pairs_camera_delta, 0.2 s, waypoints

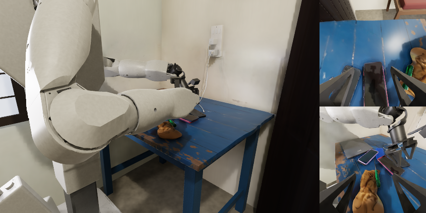R 58 -21 890, -18 1 98, 98 -6 18, 89. L 178 -13 1037, 44 87 -22, -75 22 -63, 89. Camera 411, 0 -95 -31

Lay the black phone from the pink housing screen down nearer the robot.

R: position x=+2 y=+1 z=-1 rotation rx=+0.0 ry=+0.3 rz=-0.3 grip=+1 | L: position x=+13 y=+31 z=-10 rotation rx=-1.2 ry=-2.8 rz=-0.8 grip=+1
